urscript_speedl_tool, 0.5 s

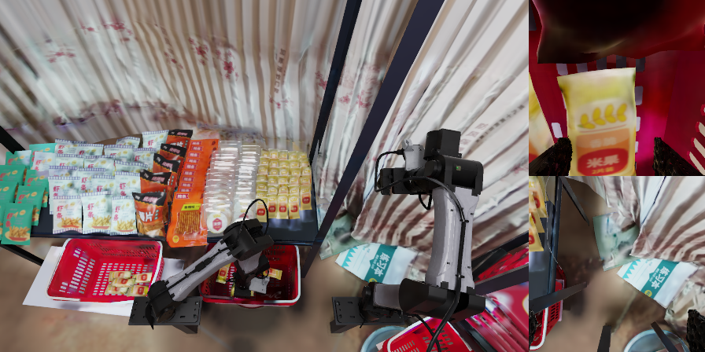R 380 663 428, -2 89 46, 100 1 1, 94. L -62 1269 278, -6 99 -12, -6 -12 -99, 52. Camera 1415, 2 83 56, 100 -2 0

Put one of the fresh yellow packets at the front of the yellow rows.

speedl(in_tool([0.000, 0.000, 0.000, 0.00, 0.00, 0.00]), a=5) # right
rq_move(0) # right
speedl(in_tool([-0.002, -0.001, 0.016, 0.00, 0.00, 0.00]), a=5) # left
rq_move(148) # left
